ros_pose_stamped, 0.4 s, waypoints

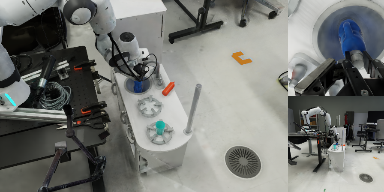R 581 214 58, 16 13 -98, -69 72 -2, 24. Camera 358 -840 1202, 15 62 -77, 97 -23 1
pose: {position: {x: 0.5806, y: 0.2141, z: 0.0579}, orientation: {x: -0.371, y: 0.923, z: 0.032, w: 0.101}}
gripper: {position: 0.0243}

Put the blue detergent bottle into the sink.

pose: {position: {x: 0.5790, y: 0.2122, z: 0.0595}, orientation: {x: -0.371, y: 0.923, z: 0.034, w: 0.098}}
gripper: {position: 0.0457}
